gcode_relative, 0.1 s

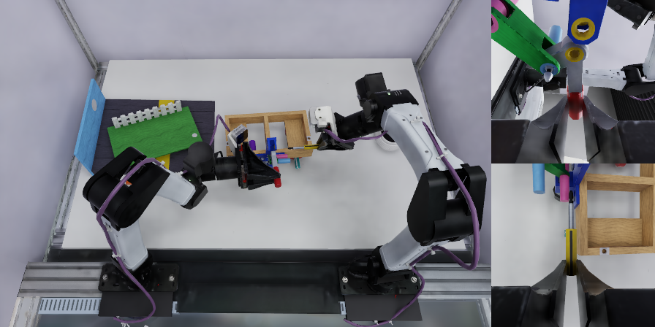R 311 -162 162, 7 74 -67, 98 6 17, 11. L 220 -39 168, 13 -99 -1, 11 0 99, 16. Camera -181 12 955, 48 2 -88, 1 -100 -2

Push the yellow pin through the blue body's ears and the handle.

T1 G91 G1 X0.3 Y0.1 Z0.1 A0.0 B0.0 C0.0 S0.0
T2 G91 G1 X0.0 Y0.0 Z0.0 A0.0 B0.0 C0.0 S0.0
